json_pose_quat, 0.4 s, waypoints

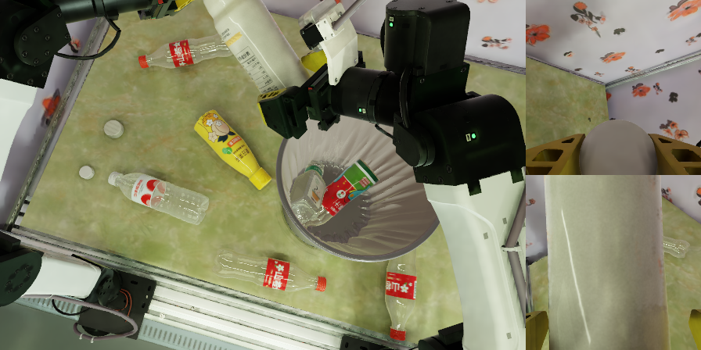R 373 25 362, 25 81 -53, 88 -42 -23, 92. L 443 147 444, 67 -68 -29, -15 -51 85, 38. Camera 135 0 773, 24 6 -97, 26 -97 1
{"right": {"position": [0.373, 0.025, 0.362], "rotation": [0.338, -0.767, -0.418, -0.350], "gripper": 0.092}, "left": {"position": [0.443, 0.147, 0.444], "rotation": [0.481, 0.795, 0.119, 0.350], "gripper": 0.038}}

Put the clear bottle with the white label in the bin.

{"right": {"position": [0.379, 0.042, 0.372], "rotation": [0.340, -0.752, -0.420, -0.378], "gripper": 0.093}, "left": {"gripper": 0.015}}
